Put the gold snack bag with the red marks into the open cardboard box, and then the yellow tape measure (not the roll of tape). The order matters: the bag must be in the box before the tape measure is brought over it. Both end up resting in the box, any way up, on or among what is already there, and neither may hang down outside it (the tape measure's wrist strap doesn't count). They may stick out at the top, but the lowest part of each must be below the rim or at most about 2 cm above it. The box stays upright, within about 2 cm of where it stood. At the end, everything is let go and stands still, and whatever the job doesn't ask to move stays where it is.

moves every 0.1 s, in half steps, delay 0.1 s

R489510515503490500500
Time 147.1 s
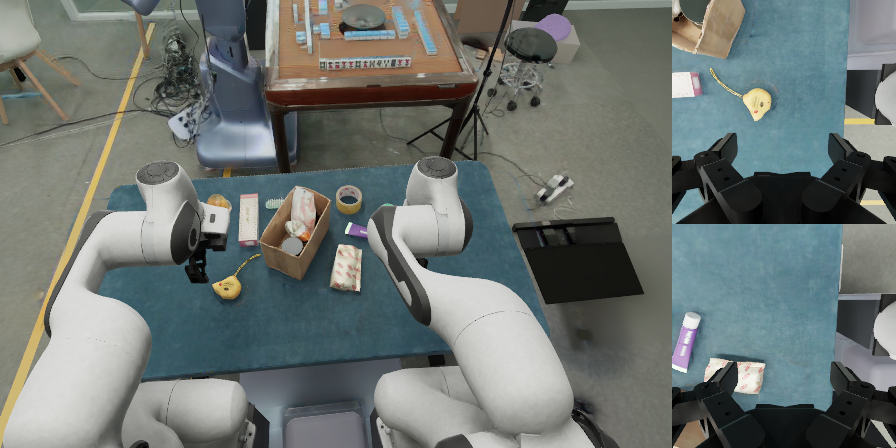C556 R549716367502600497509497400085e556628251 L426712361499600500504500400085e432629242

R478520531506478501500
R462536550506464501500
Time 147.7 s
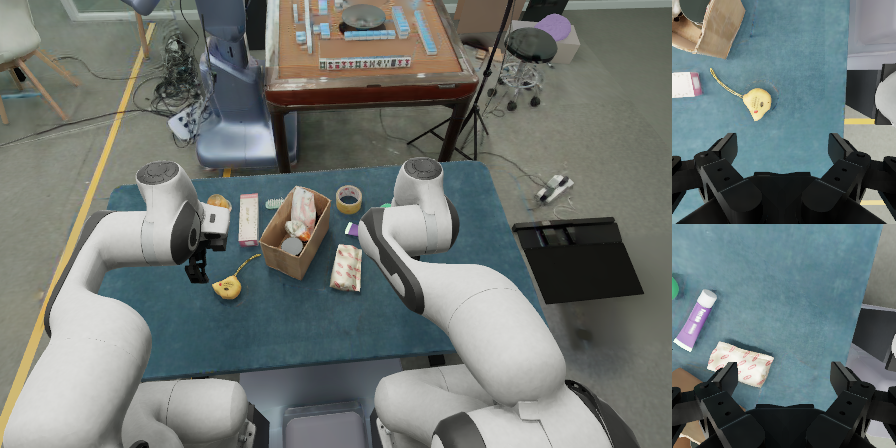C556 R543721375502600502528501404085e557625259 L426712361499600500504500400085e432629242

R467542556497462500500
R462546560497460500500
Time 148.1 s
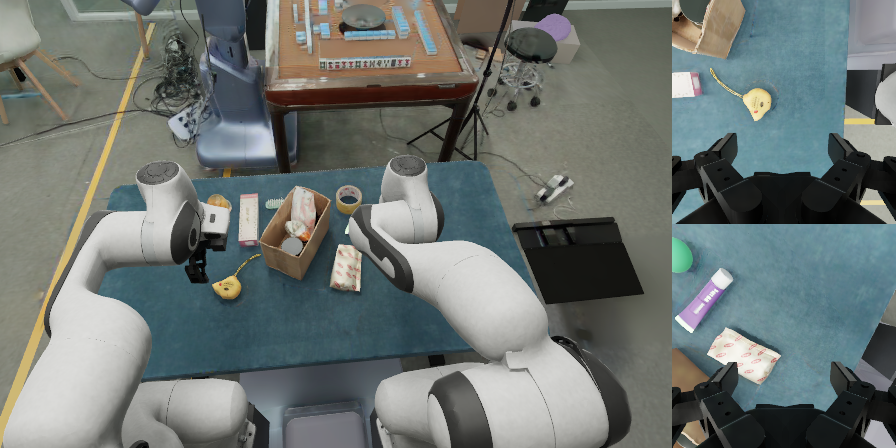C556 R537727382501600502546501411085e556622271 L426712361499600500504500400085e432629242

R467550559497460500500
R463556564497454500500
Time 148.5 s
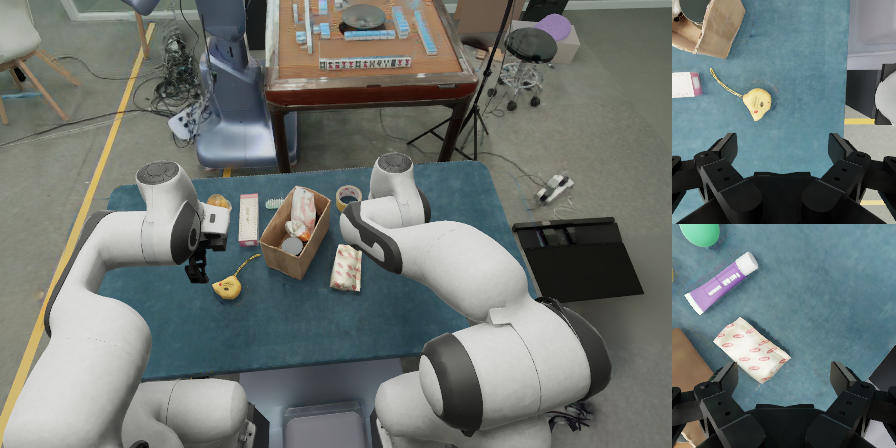C556 R532733389501600502562501422085e555621282 L426712361499600500504500400085e432629242

R465560563497456500500
R471552556498462501500
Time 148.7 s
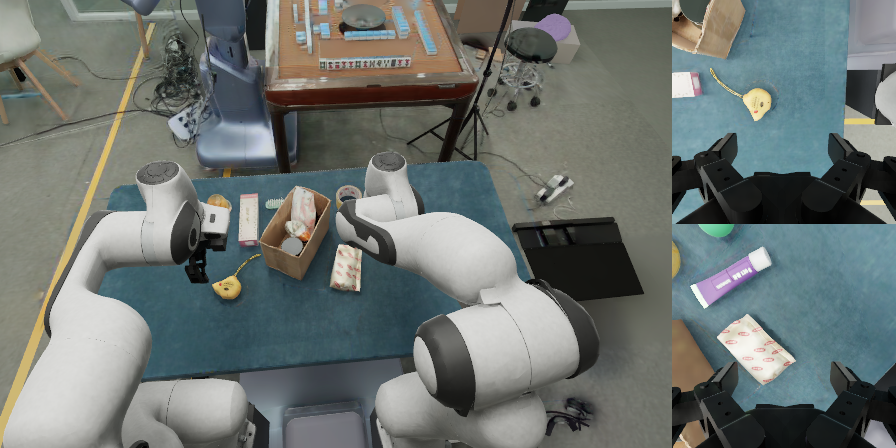C556 R529737393501600501569500428085e554621288 L426712361499600500504500400085e432629242

R468558558497460500500
R465564560498456501500
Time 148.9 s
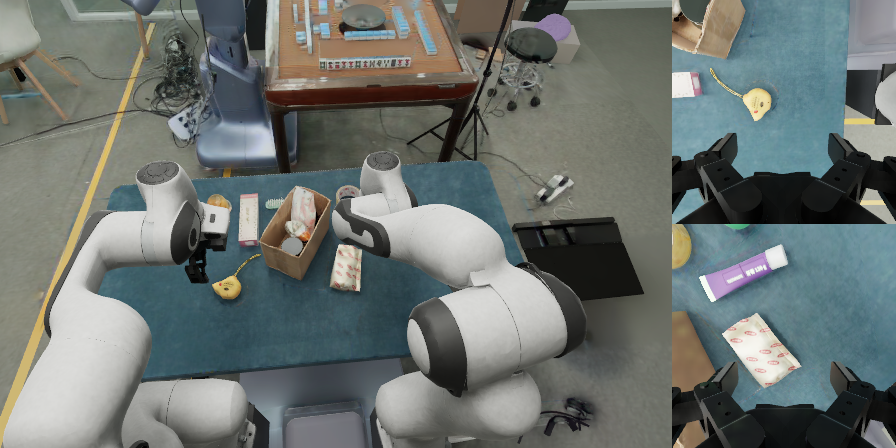C556 R527740396501600501576500435085e552621294 L426712361499600500504500400085e432629242

R471554551498462501500
R467564554498460501500
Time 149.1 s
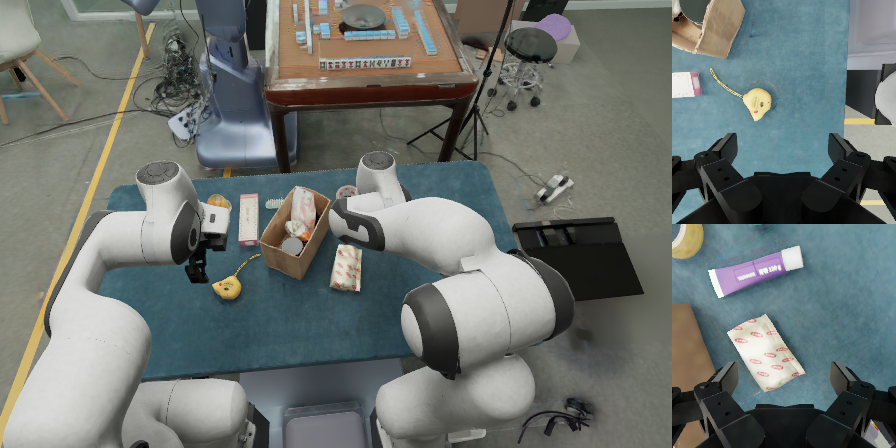C556 R525744400501600501582500443085e551622299 L426712361499600500504500400085e432629242

R464570556498456501500
R471560549498462501500
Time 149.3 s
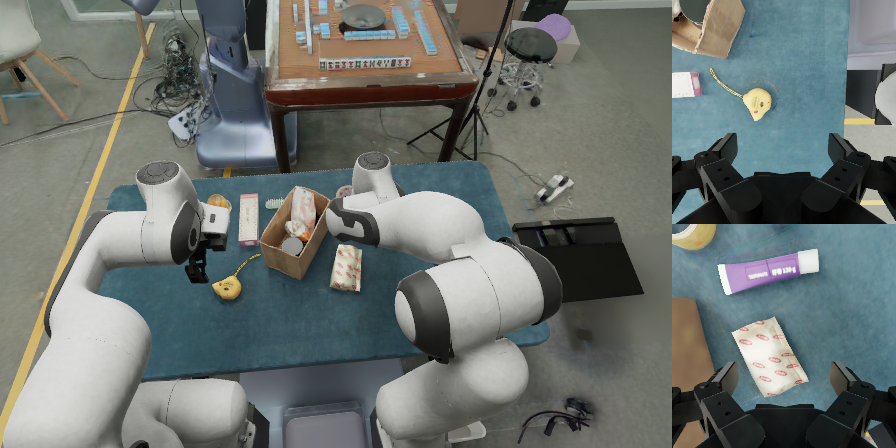C556 R523748403501600501587500451085e549623305 L426712361499600500504500400085e432629242

R470566547498462501500
R472566543498462501500
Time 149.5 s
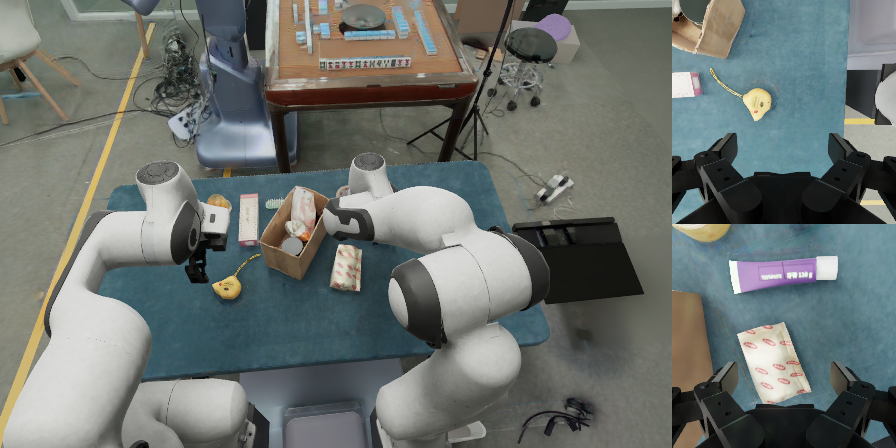C556 R521752406501600501592500460085e547624310 L426712361499600500504500400085e432629242

R472564540498464501500
R477550529498472501500
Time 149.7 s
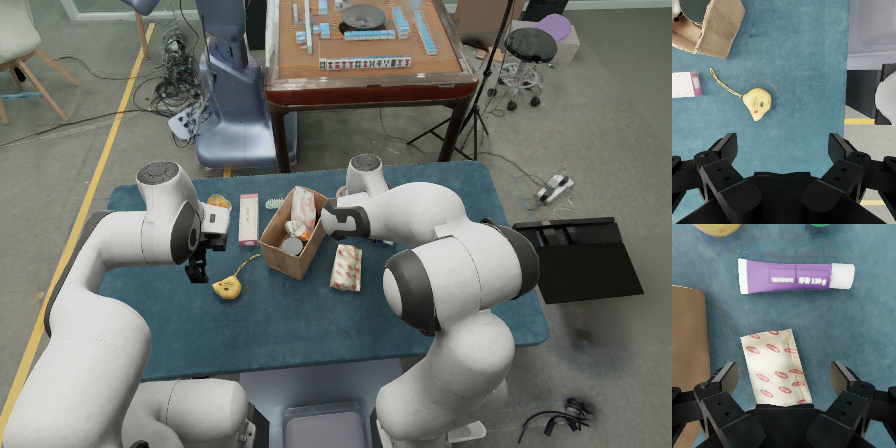C556 R520756408501600500595499468085e546626314 L426712361499600500504500400085e432629242

R479546525498476501500
R483540520501478502500
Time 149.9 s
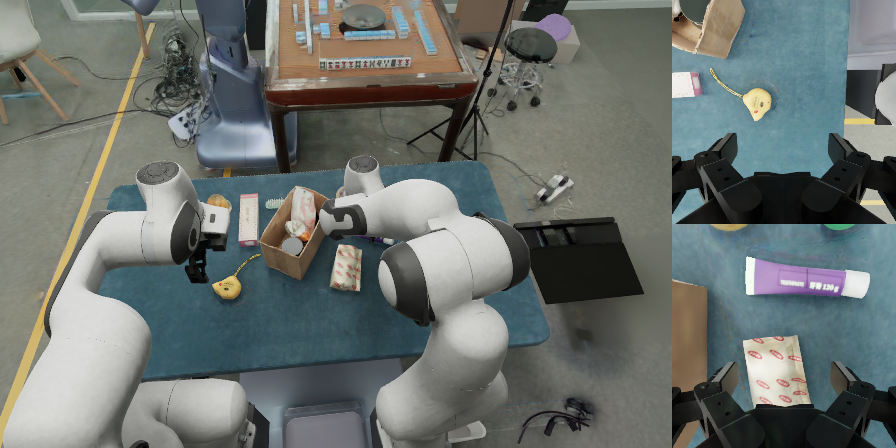C556 R518759410501600500597499474085e545628318 L426712361499600500504500400085e432629242

R485538516501480502500
R488534514501482502500
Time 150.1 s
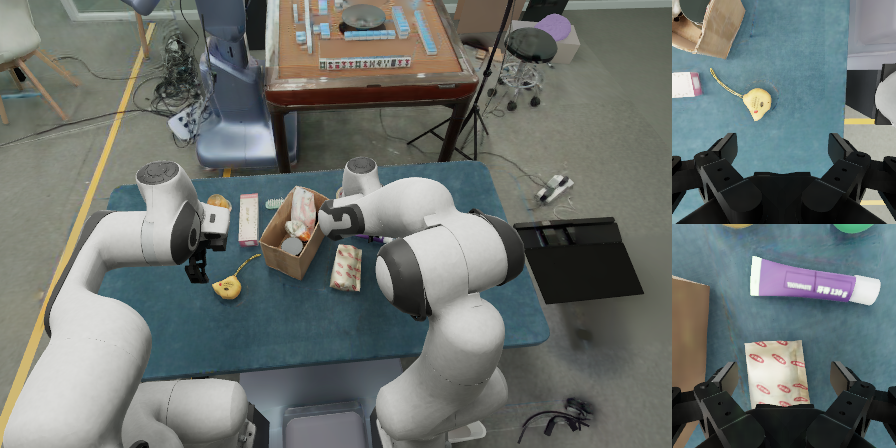C556 R518762411501600500598499479085e544629320 L426712361499600500504500400085e432629242

R489532513500484500500
R489526513500486500500
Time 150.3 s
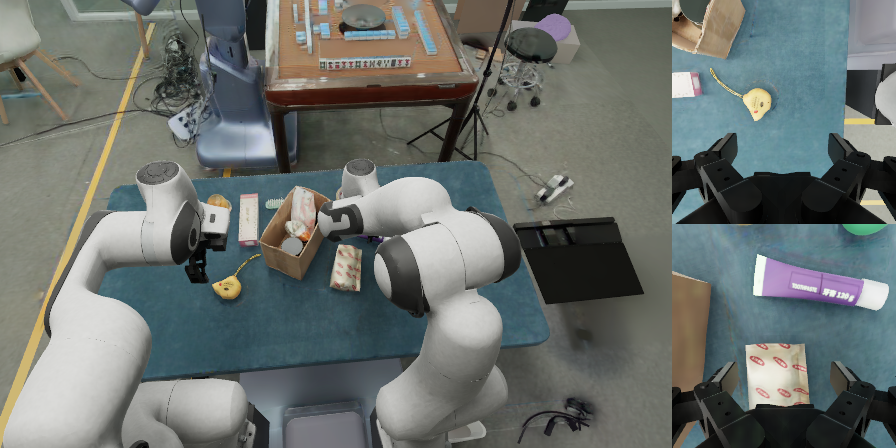C556 R517764411500600500598500482085e544630322 L426712361499600500504500400085e432629242

R491526512500486500500
R493528510501486502500
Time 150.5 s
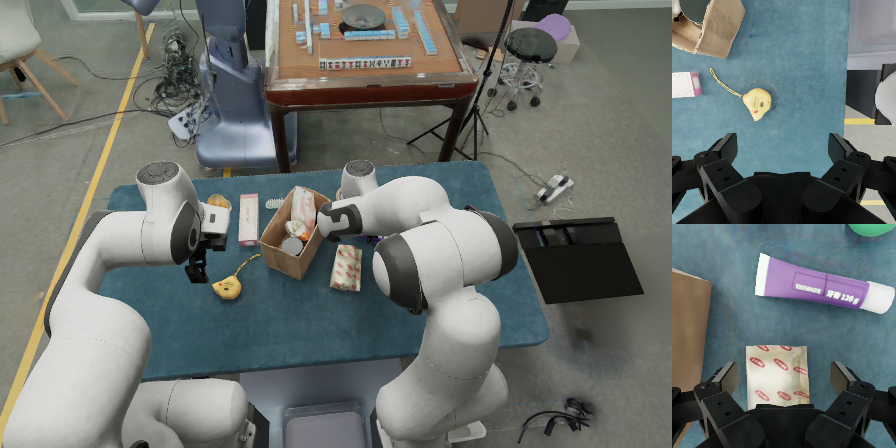C556 R517765412500600500599499484085e543630323 L426712361499600500504500400085e432629242

R494528509501486502500
R496522508500490500500
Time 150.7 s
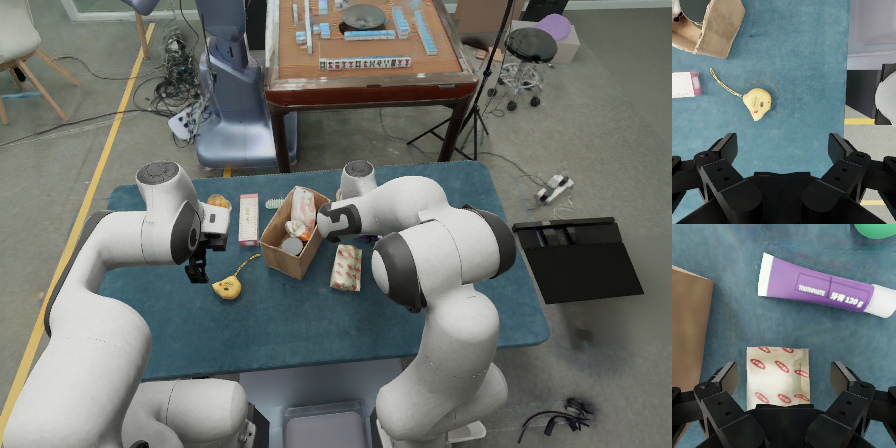C556 R516766412500600500599500487085e543631324 L426712361499600500504500400085e432629242

R498518507500492500500
R496512508
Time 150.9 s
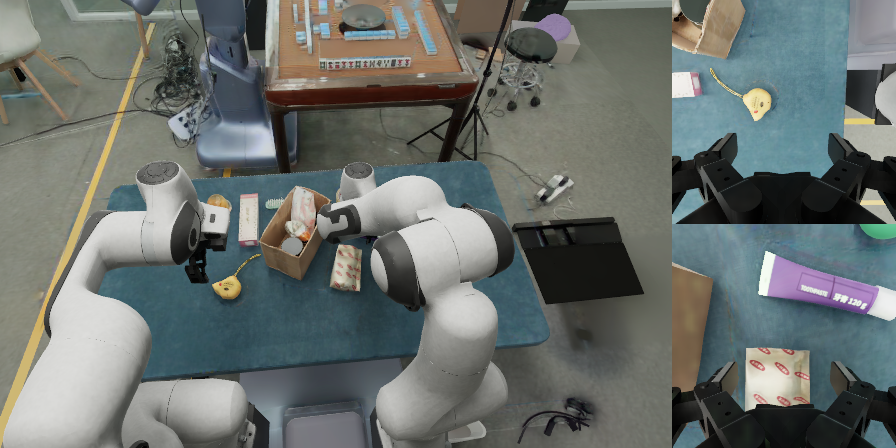C556 R516767412500600500599500488085e543631325 L426712361499600500504500400085e432629242

R496510508
R498508507
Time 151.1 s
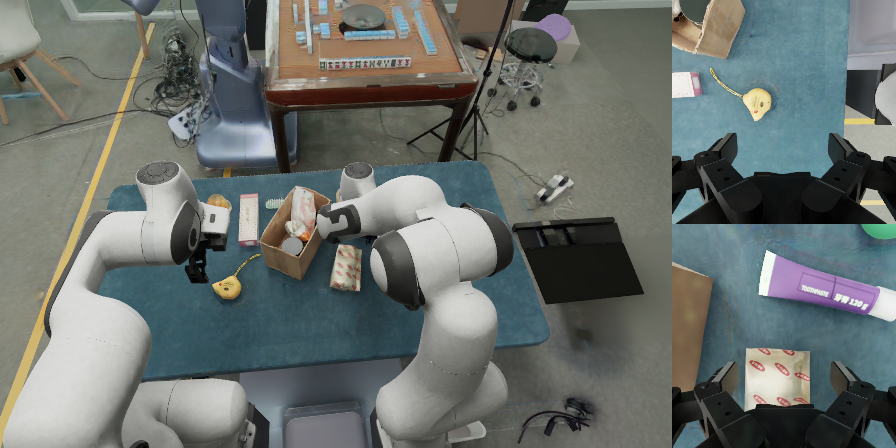C556 R516768412500600499599500489085e543631325 L426712361499600500504500400085e432629242

R498508507
R499508506
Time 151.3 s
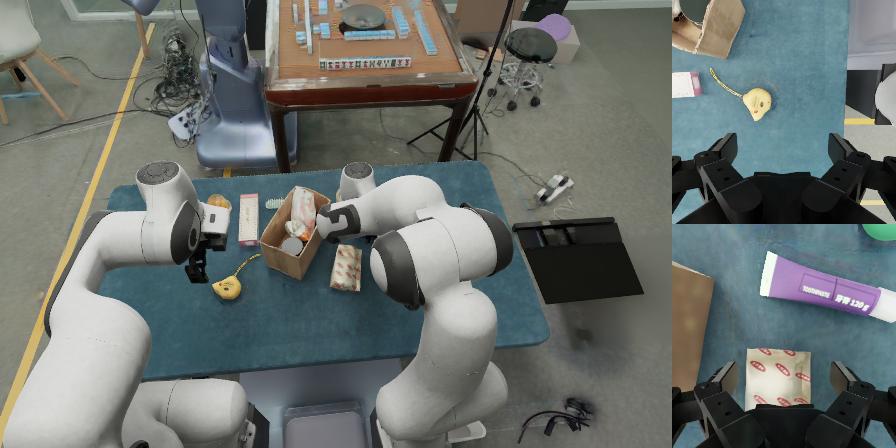C556 R516768412500600500599500490085e543632325 L426712361499600500504500400085e432629242

R501508504
R501504502
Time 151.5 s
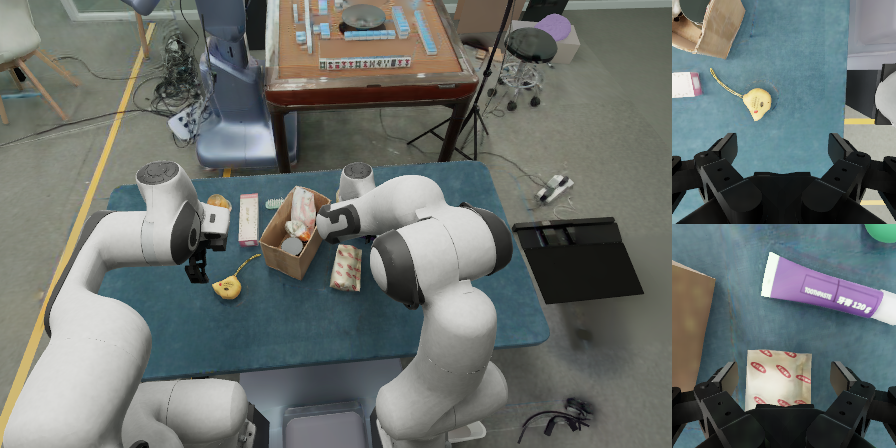C556 R516768413500600500600500491085e543632326 L426712361499600500504500400085e432629242

R501502502
hold
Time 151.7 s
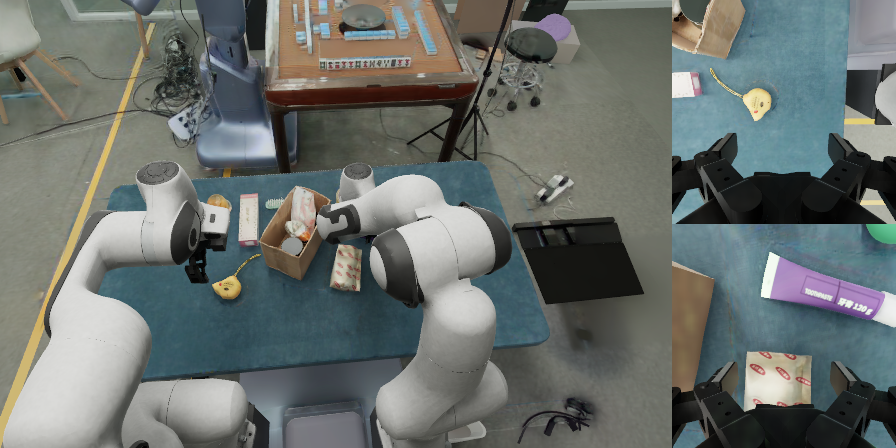C556 R516769413500600500600500491085e543632326 L426712361499600500504500400085e432629242

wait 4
R495514496
R488530494
R489542495
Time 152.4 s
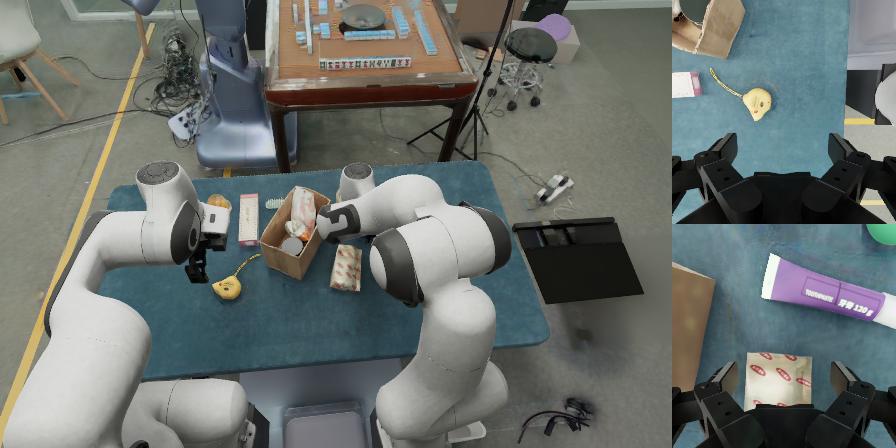C556 R516769413500600500600500491085e543632327 L426712361499600500504500400085e432629242

R492550496
R496550495
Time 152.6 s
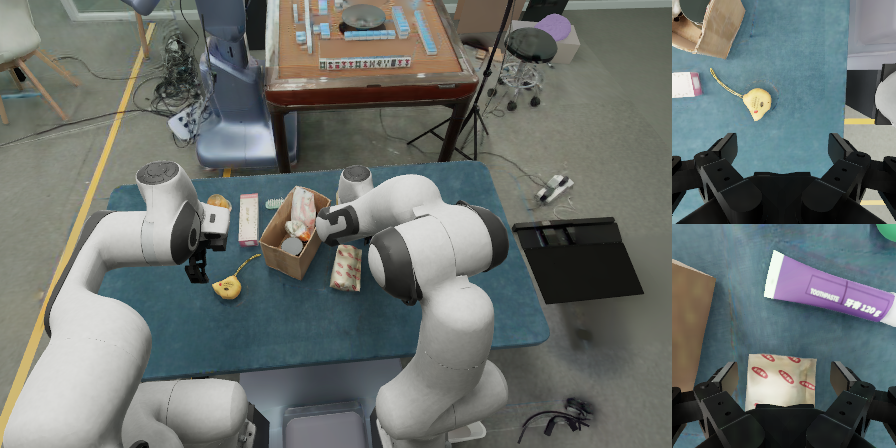C556 R515772413500600500600500492085e542633328 L426712361499600500504500400085e432629242

R498544497
R499538498
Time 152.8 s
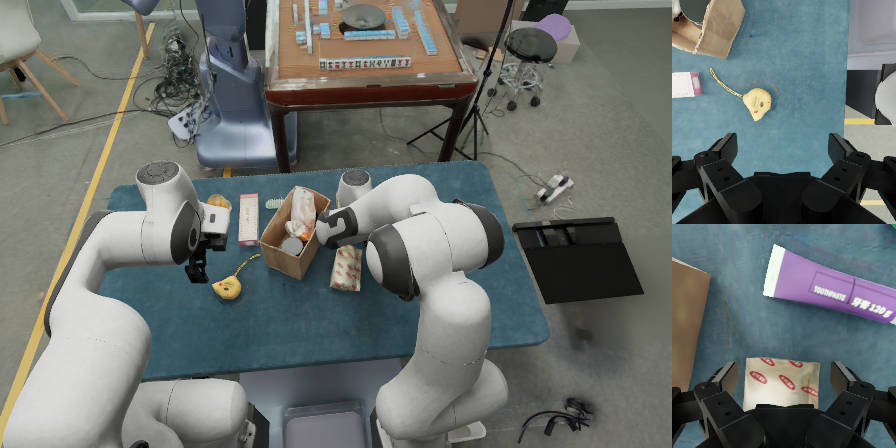C556 R515776413500600500600500492085e541635330 L426712361499600500504500400085e432629242

R498532501
R497528500
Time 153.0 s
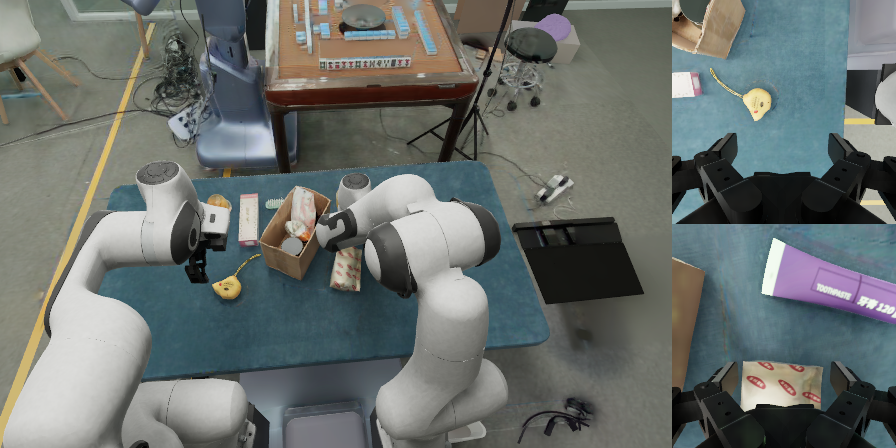C556 R515778412500600500600500492085e541636332 L426712361499600500504500400085e432629242

R497526500
R498524497
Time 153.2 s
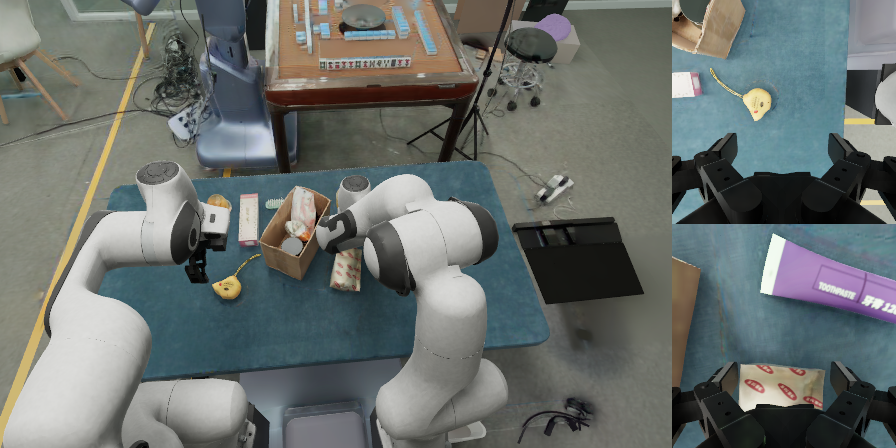C556 R515780412500600500600500493085e541637333 L426712361499600500504500400085e432629242

R498522494
R498518487
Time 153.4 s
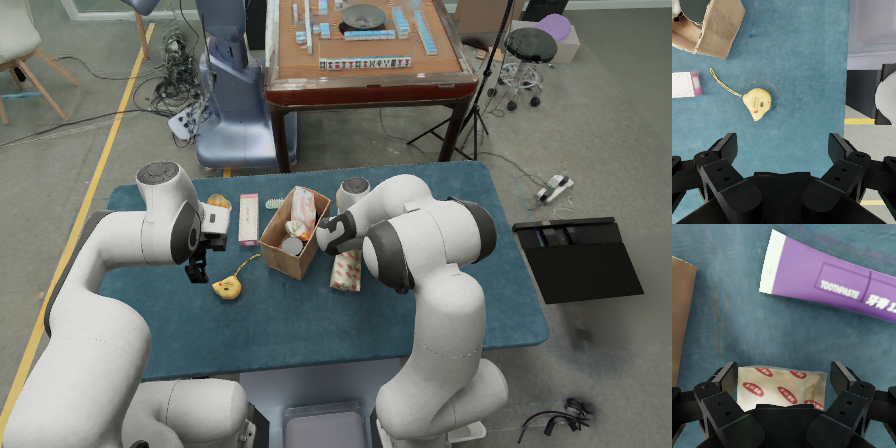C556 R515782412500600500600500493085e540638334 L426712361499600500504500400085e432629242

R497516480
R498512474
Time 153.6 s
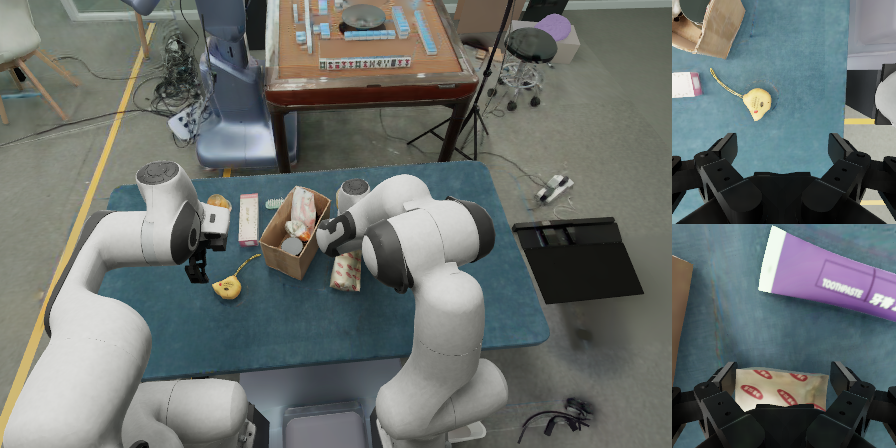C556 R515783412500600500600500493085e540638335 L426712361499600500504500400085e432629242

R499508471
R498504474
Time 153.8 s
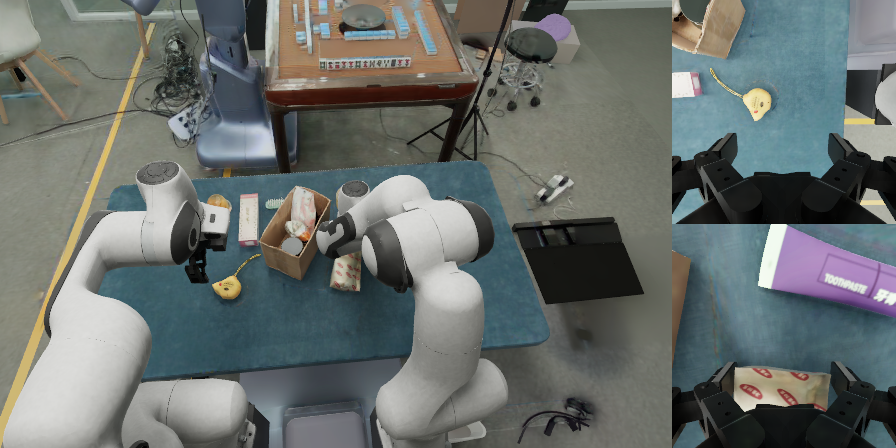C556 R515784411500600499600500493085e540638335 L426712361499600500504500400085e432629242

R498500477
R499498481502506499460
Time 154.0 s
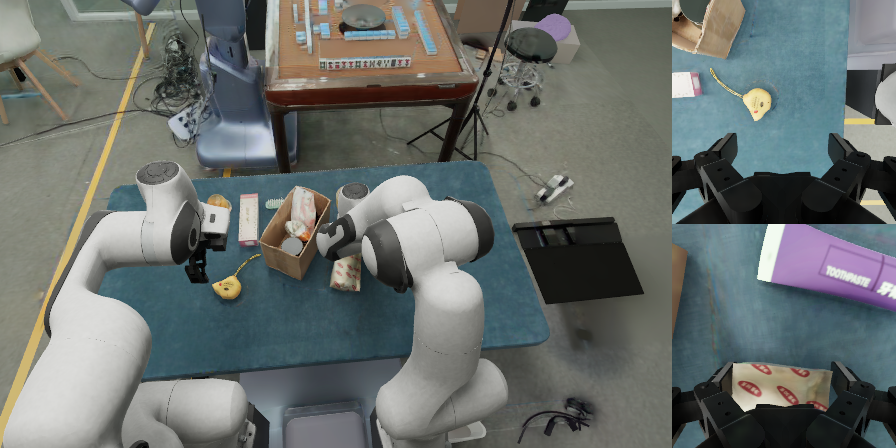C556 R514785410500600499600500493085e540638335 L426712361499600500504500400085e432629242

R498496484502506499460
R499496486502506499460
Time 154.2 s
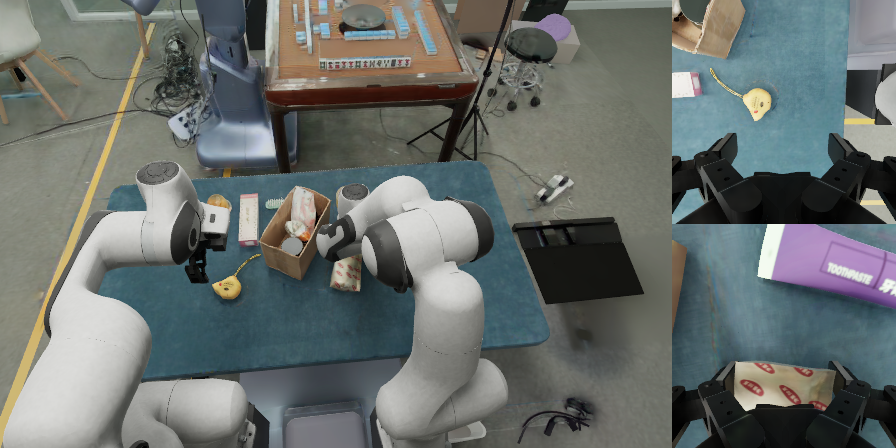C556 R514785409500600500600500494076e540638335 L426712361499600500504500400085e432629242

R500498483500506500460
R501498484500506500460
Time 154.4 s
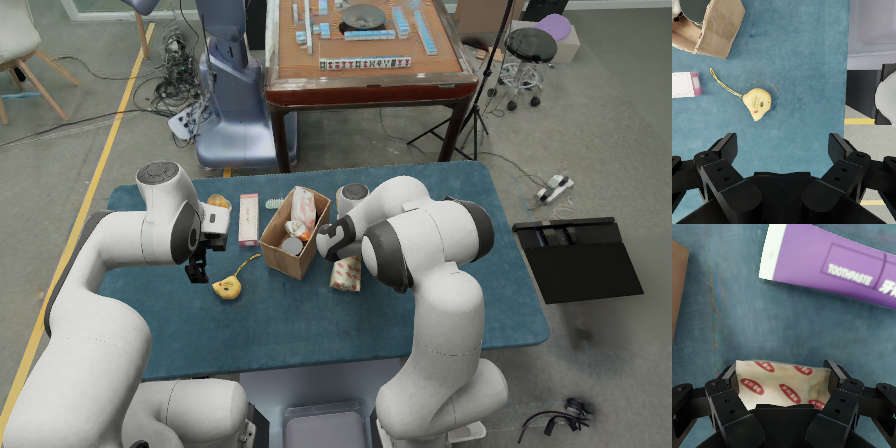C556 R514785409499600500600501493072e540638335 L426712361499600500504500400085e432629242

R501498484499506498460
R501498484
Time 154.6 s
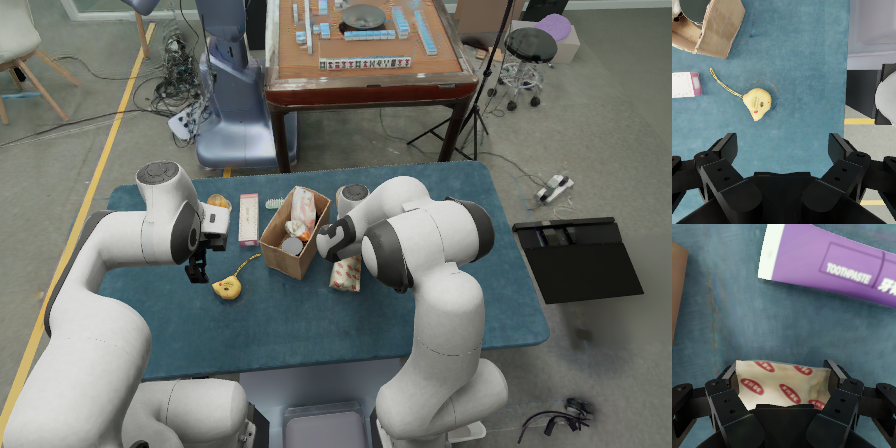C556 R514785409499600500600501492072e540638335 L426712361499600500504500400085e432629242

R501498487
R502498493
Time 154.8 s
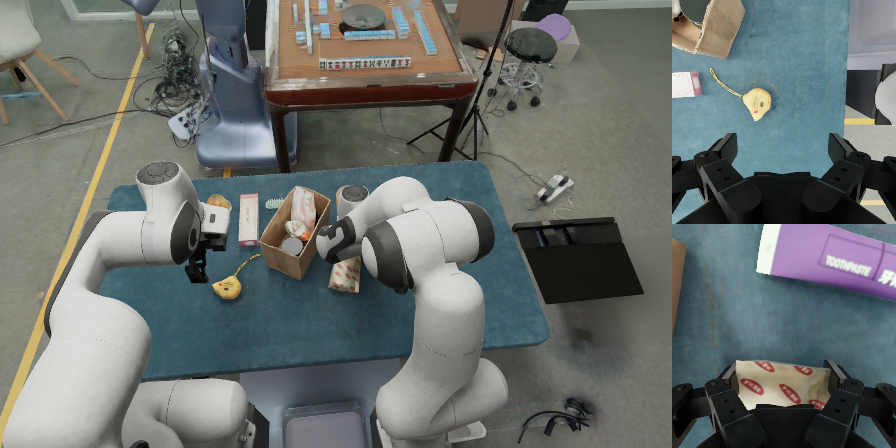C556 R514785408500600500600500491072e540638334 L426712361499600500504500400085e432629242

R504498499
R505488504
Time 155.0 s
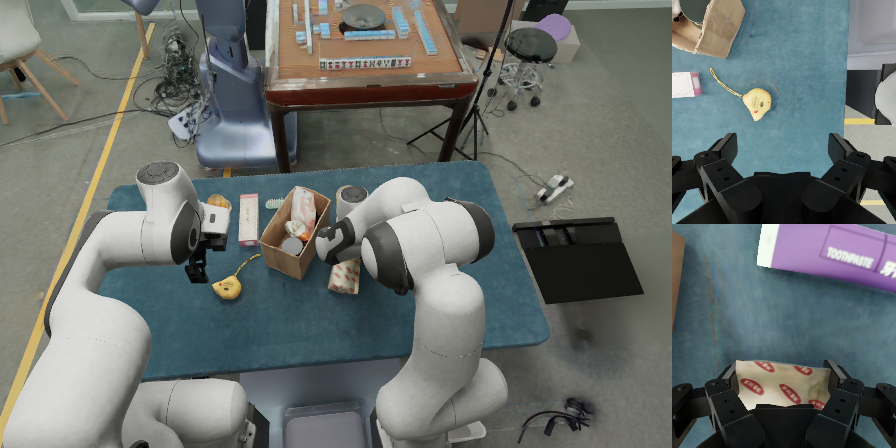C556 R514785407500600499600500491072e540638334 L426712361499600500504500400085e432629242

R505478506
R504442505
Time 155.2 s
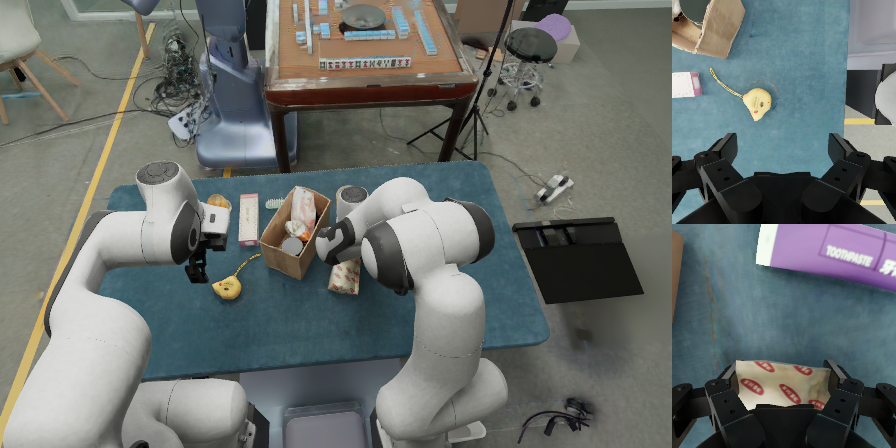C556 R514785407500600499600500490072e540637334 L426712361499600500504500400085e432629242

R504410505
R514378499500504500490
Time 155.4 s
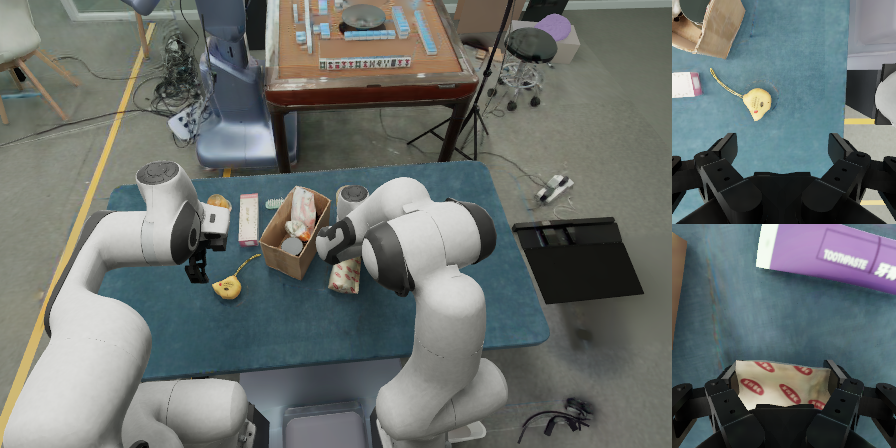C556 R514783407500600500600500490072e540636332 L426712361499600500504500400085e432629242

R528358494500510500490
R521348495500514500490
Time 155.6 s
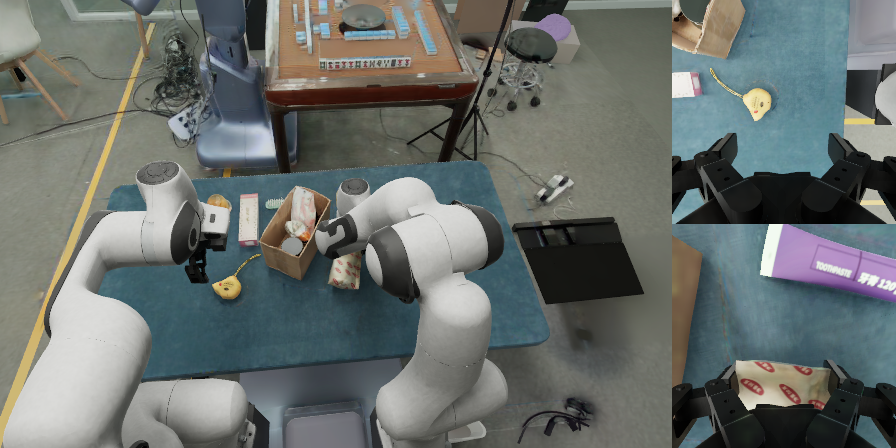C556 R514775408500600500599500490072e542633327 L426712361499600500504500400085e432629242

R511346495498516501490
R482354503498518501490
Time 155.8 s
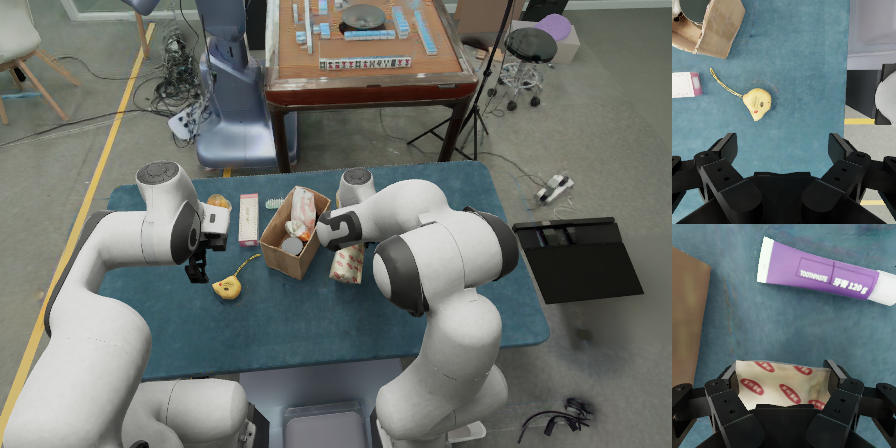C556 R516764408501600501599499486072e544629320 L426712361499600500504500400085e432629242

R458362511497518502490
R426378524498518504490
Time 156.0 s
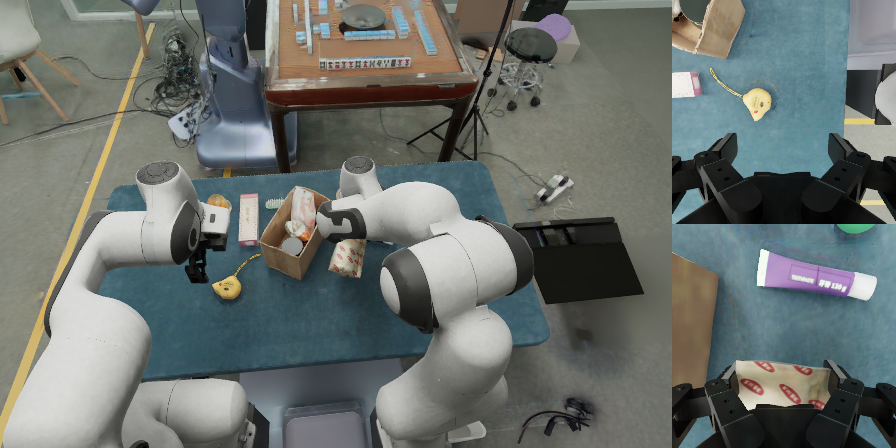C556 R516754408501600501598499482072e546626314 L426712361499600500504500400085e432629242

R403392534498518504490
R394420538495516504490
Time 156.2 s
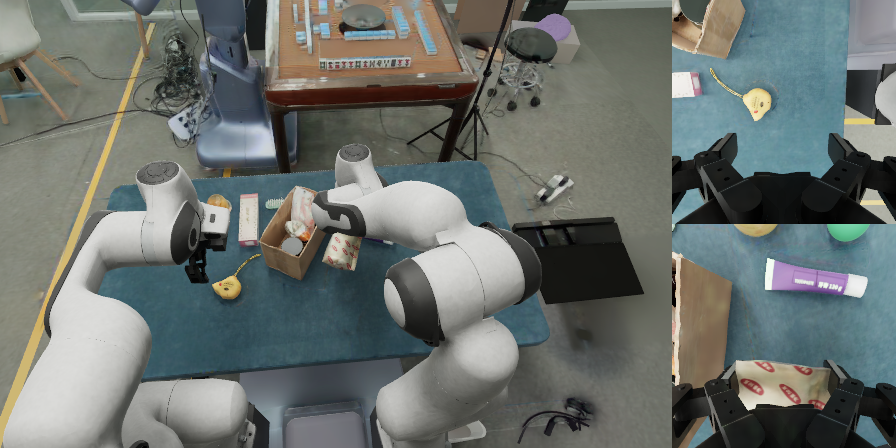C556 R512745409501600502597499477072e546625310 L426712361499600500504500400085e432629242

R394442541495516504490
R405460543495514504490
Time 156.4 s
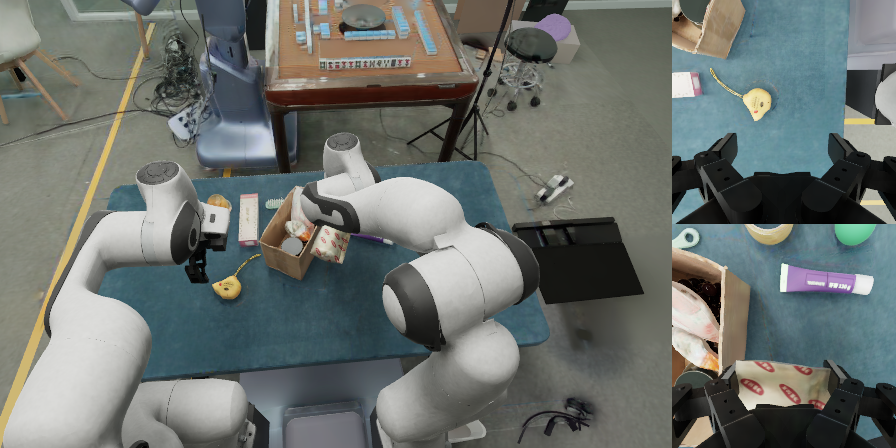C556 R505738411501600502596499473072e545624309 L426712361499600500504500400085e432629242

R406480547494514502490
R408494550494512502490
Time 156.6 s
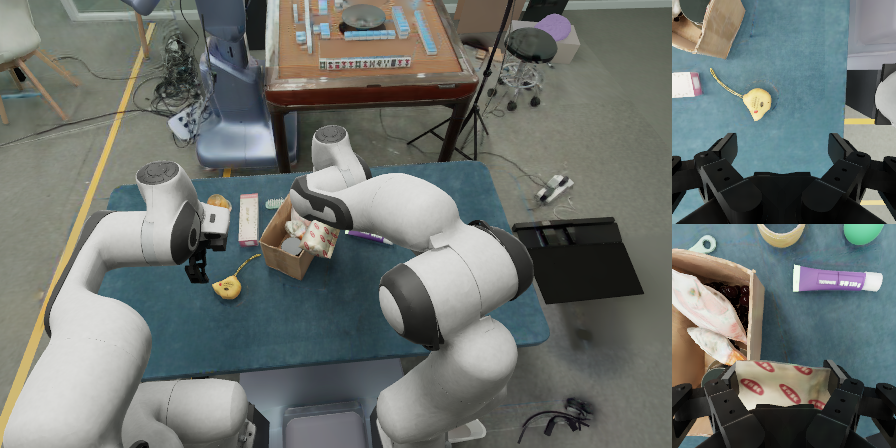C556 R498734412501600503595500469072e544625311 L426712361499600500504500400085e432629242

R411500551494510502490
R430504544494508502490
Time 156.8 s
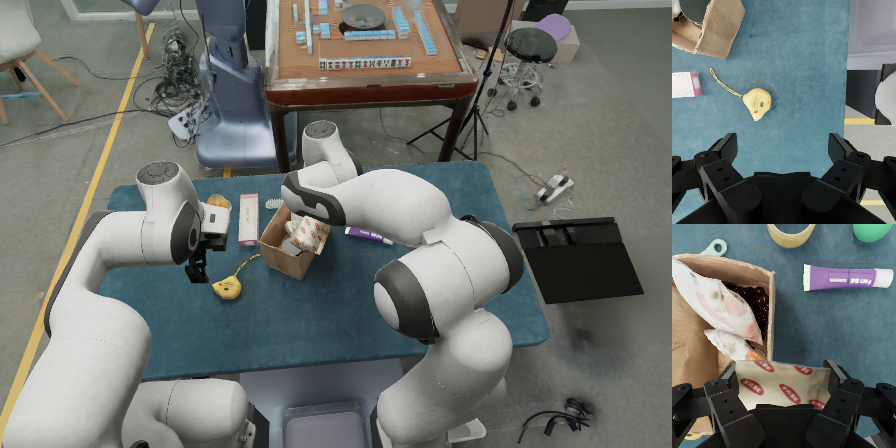C556 R492734414500600502594501466072e542626313 L426712361499600500504500400085e432629242

R440506539493506500490
R447506536494506499490
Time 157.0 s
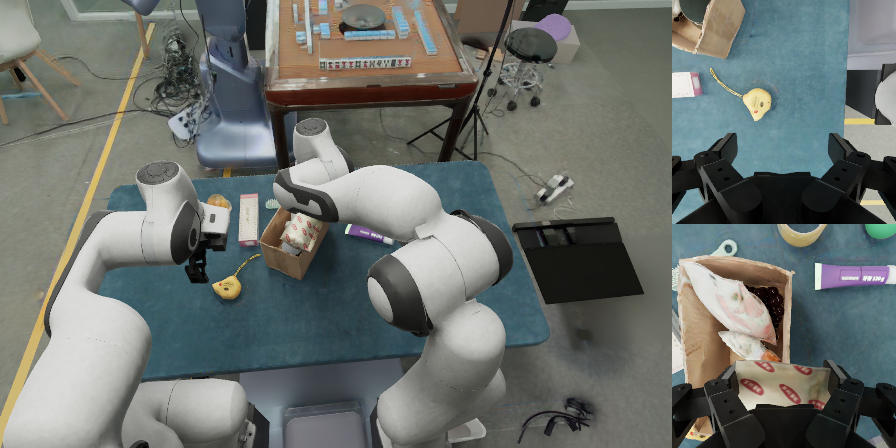C556 R487734416500600502593501464072e540628316 L426712361499600500504500400085e432629242

R452504536496504501490
R456504532
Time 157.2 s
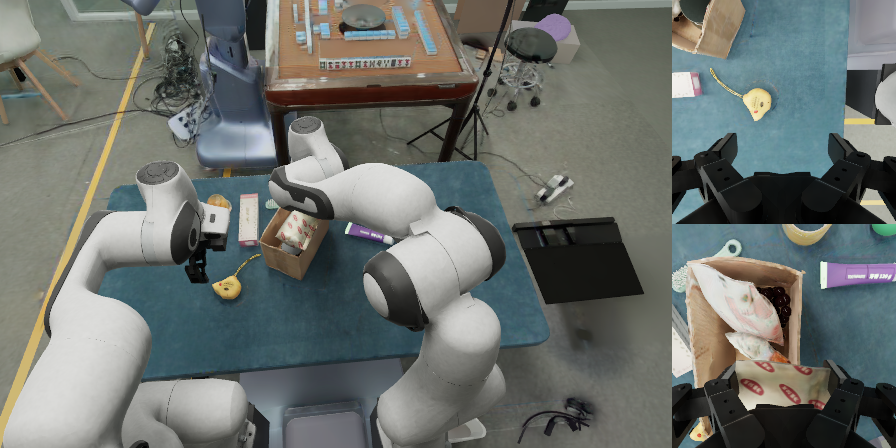C556 R484735418500600501593501462072e538629319 L426712361499600500504500400085e432629242

R461502528497502500490
R466502525
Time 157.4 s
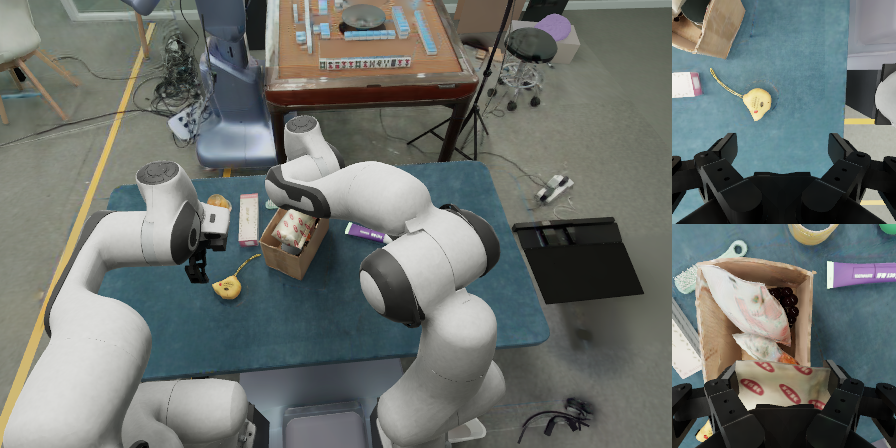C556 R482735419500600502592501462072e537630320 L426712361499600500504500400085e432629242

R469500523496502498490
R469500523
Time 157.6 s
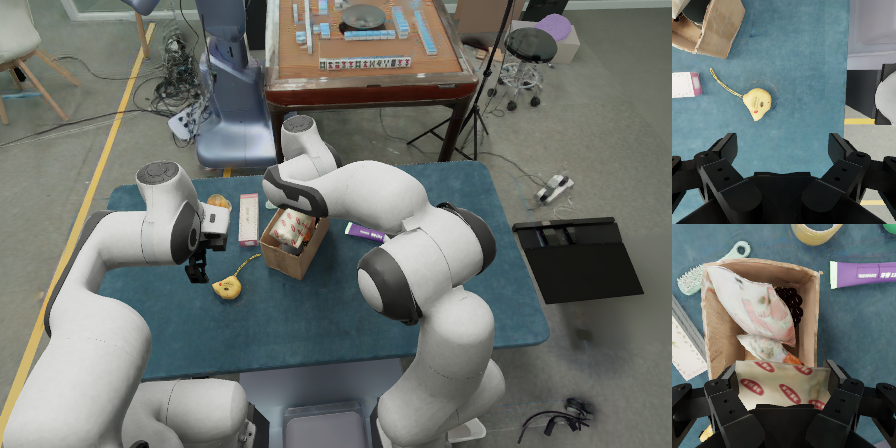C556 R480736420500600502592501461072e536631321 L426712361499600500504500400085e432629242

R471502524496502501490
R474502522
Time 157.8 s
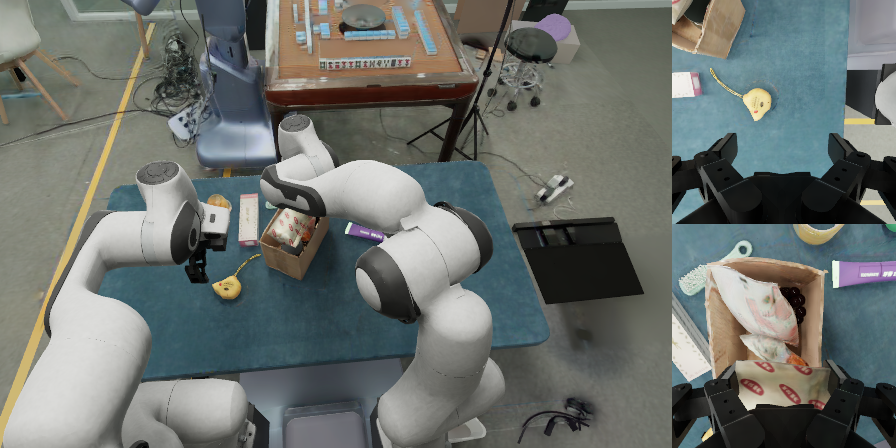C556 R479736420500600502592500460072e536631322 L426712361499600500504500400085e432629242

R480502520
R483500517
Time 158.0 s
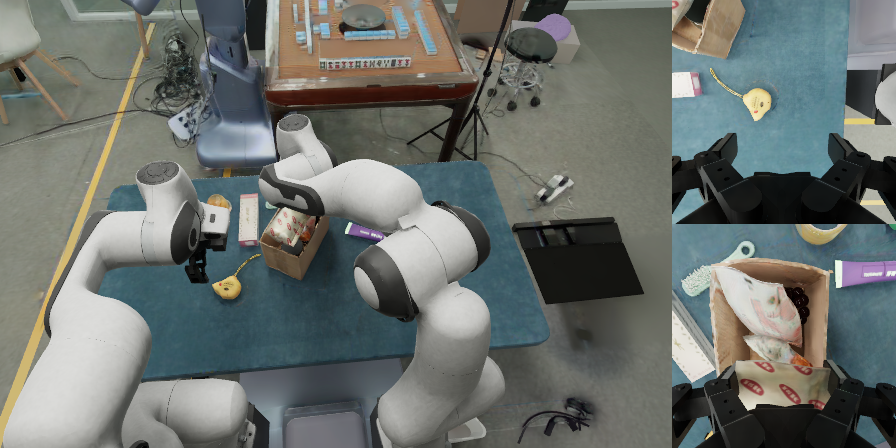C556 R478736421500600502592501460072e535632323 L426712361499600500504500400085e432629242

R486498515
R487496512
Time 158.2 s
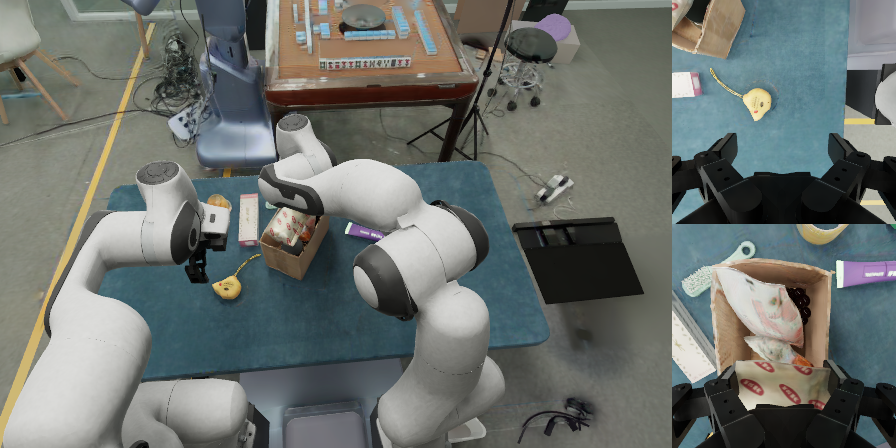C556 R477737421500600501592501460072e535632324 L426712361499600500504500400085e432629242

R487496512
R487496512
